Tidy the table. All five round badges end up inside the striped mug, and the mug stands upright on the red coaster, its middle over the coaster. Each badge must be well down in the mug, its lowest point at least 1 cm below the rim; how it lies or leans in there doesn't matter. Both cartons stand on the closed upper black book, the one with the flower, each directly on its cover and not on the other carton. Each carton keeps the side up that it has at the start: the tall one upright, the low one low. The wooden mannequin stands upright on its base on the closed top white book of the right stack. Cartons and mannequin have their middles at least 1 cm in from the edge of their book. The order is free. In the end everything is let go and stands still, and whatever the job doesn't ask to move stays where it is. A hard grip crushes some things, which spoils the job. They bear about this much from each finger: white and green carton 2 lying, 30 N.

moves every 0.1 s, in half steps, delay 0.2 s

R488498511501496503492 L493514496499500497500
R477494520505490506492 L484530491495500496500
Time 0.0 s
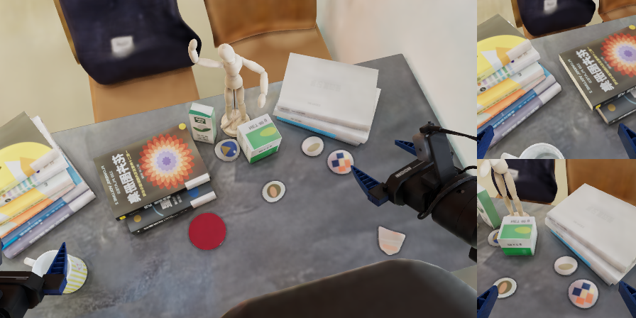C568 R566664320456557569585503552101e601650213 L415665276497560580600503501101e438644163

R443480543510482509485 L475566467487494494500
R417472558511478512489 L472592447481490494500
R395460568515476513485e495512591 L476604428479488493500
R388456570517476514490e485510596 L483600421478488495500
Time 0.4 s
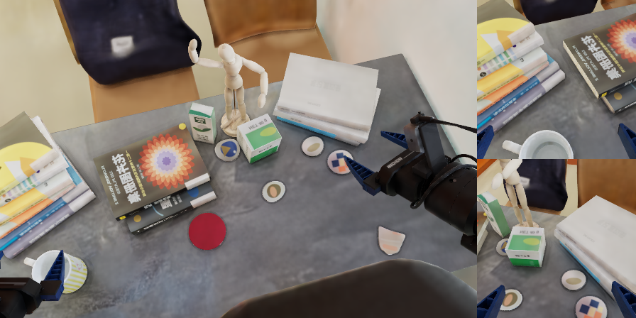C568 R559662326448552567581505559086e601651220 L412674272497564576600501503101e439643161

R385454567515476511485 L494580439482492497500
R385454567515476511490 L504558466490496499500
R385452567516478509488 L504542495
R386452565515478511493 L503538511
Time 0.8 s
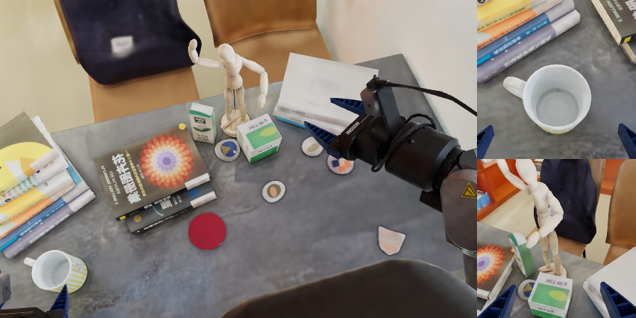C568 R537654340433540562569504572068e597653239 L409692259494574567600500510101e445642157

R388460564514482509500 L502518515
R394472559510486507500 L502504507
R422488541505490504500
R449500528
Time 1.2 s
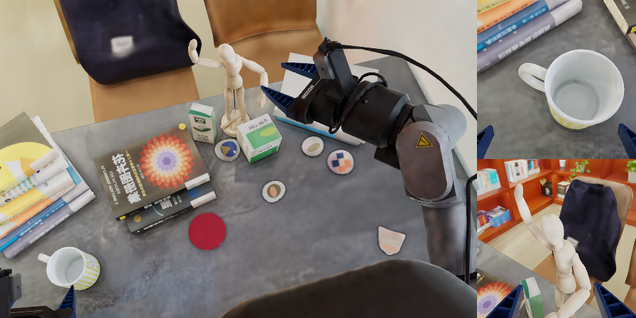C568 R515646353423530556559500581059e588652256 L409698259494575566599500510101e446644158

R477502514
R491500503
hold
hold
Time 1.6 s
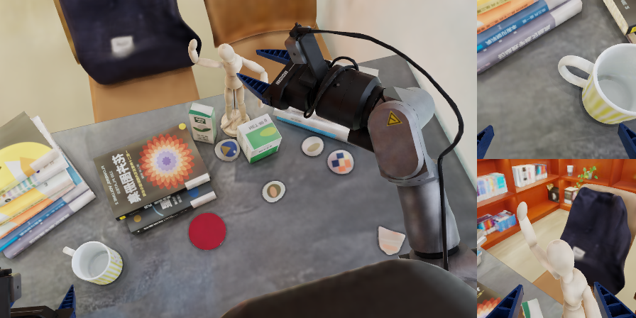C568 R506646358421528554556500583059e583650263 L409698259494575566599500510101e446644158

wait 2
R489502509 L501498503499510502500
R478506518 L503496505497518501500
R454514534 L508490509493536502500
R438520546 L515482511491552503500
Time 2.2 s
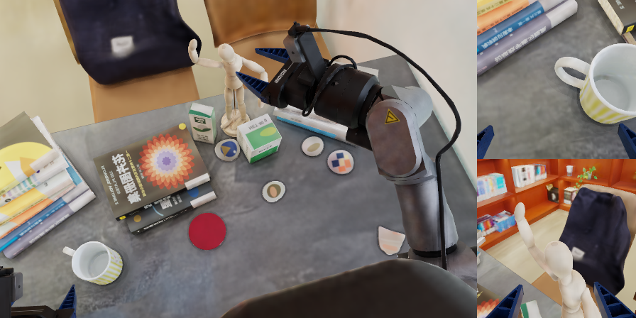C568 R505646359421528554556500583059e581650264 L410698260496575566600500505101e443643159

R445516535 L521476515489560507500
R461508524 L524476516487564508500
R482504511502500501460e502490513 L530476520483564507500
R491500501500500500460e513494506 L529476522482562509500
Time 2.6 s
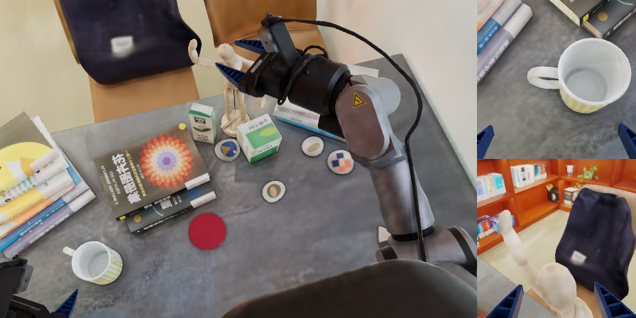C568 R496650367421528554556500583059e575648269 L414694262518579558595502468101e427637164

R501504498498500499471 L526494523487548507500e427454567
R501504498500498500487 L523512522489532503500e445460556
R501502498500498500486 L517528514491516503500
R502502501500500500486 L516530515497508501500
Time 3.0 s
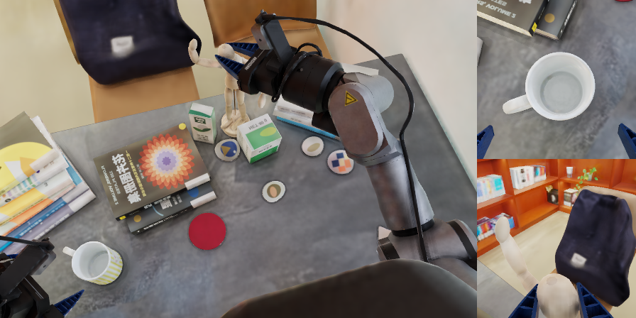C568 R494650368421527554557500582029e575647271 L419691267533585542577502436101e412630176

L510520507
L504506501e492492504
Le491488501
L497502497
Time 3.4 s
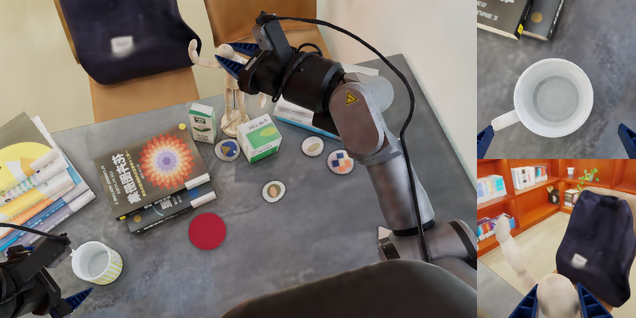C568 R494650367420527554556500583029e575647271 L422696269535586536571500430101e409630182

L499504496
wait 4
R502484501 L501506503499506502500
R502466501 L504512508500512500500
R514432510501500503490 L507526517500520500500
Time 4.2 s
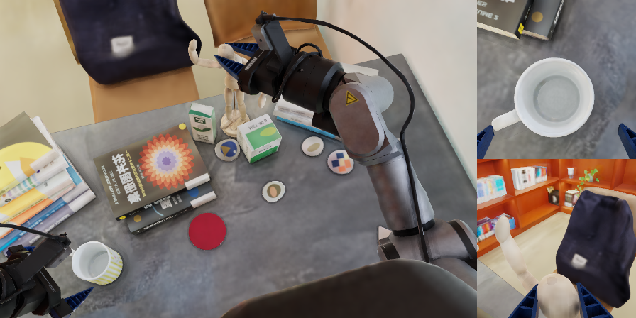C568 R494650367420527554556500583029e575646271 L422696269535587536571500429101e408629182

R525400520505502506490 L512538523498526499500e490506551
R557398532506506508490 L520544523498518499500e497508545
R579410535505506506490 L521544521500508500500
R600428535503510503490 L522538515
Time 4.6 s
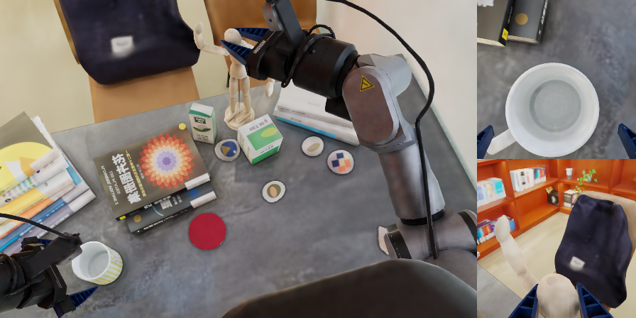C568 R498638370420527554557501582029e578643275 L424702272540587529560500420101e408630189

R604432535503510503490 L519530514
R608444529504510501490 L508516509500500500463
R614452531502510501490 L505504504500500500463
R615460527500510500490 L501500503502500501476
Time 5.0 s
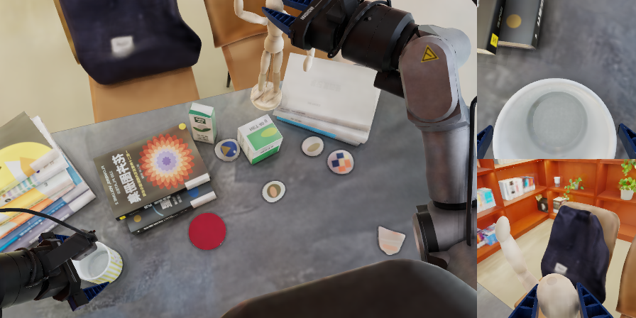C568 R518626376423525559561501579029e587637278 L427710274541587528558499419095e409633193

R617468528501512498490 L501500503502500501486
R606484522501510498490 L501500503501500498486
R595502519501508498490 L501500503501500498486e493492502
R563530511501506498490 Le494492500
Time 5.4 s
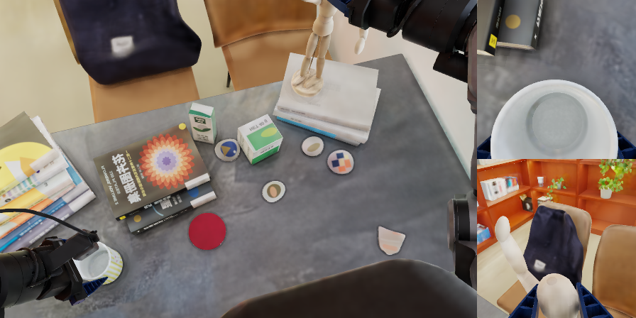C568 R541620381428526564567500575029e596632279 L427710275540587529558500418079e409633193

R538548506
R515542500
R506526500
R499502502
